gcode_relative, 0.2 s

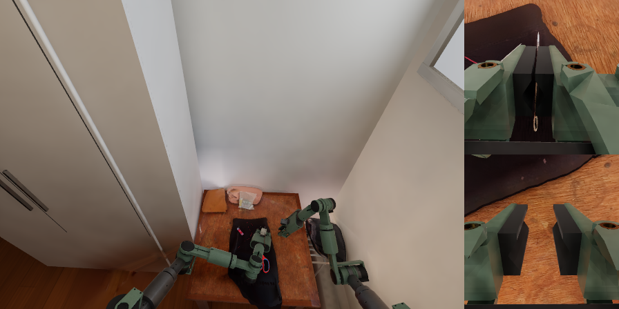R 539 -149 81, 8 34 -94, 98 -21 0, 18. L 557 -60 42, 75 -19 -64, -25 -97 0, 1. Camera -73 78 1299, 70 5 -71, 6 -100 -1

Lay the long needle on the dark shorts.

T1 G91 G1 X0.0 Y0.0 Z0.0 A0.0 B0.0 C0.0 S20.0
T2 G91 G1 X0.2 Y1.9 Z-10.1 A0.0 B0.0 C0.0 S17.9
